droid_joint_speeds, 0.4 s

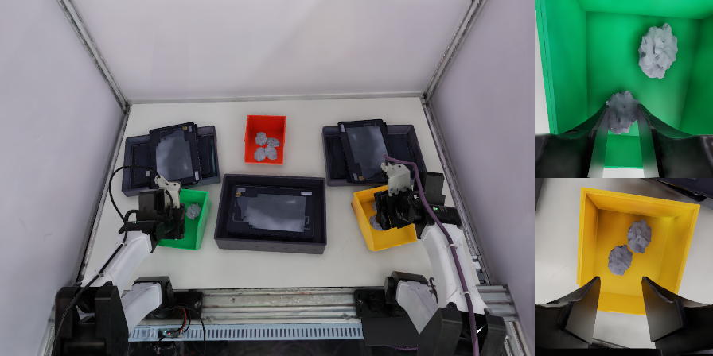R joints -10 52 35 -40 -18 -25, 218 -307 96, 57 21 -80, 35 -94 0, 51. L joints 0 59 22 -20 2 4, 220 301 24, 55 -4 -84, -8 -100 0, 33. Camera -174 -1 953, 52 3 -85, -1 -100 -3

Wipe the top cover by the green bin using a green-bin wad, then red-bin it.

[0.00, 0.00, 0.00, 0.00, 0.00, 0.00, 0.39, -0.01, -0.16, 0.25, -0.42, -0.01, -0.01, 0.86]
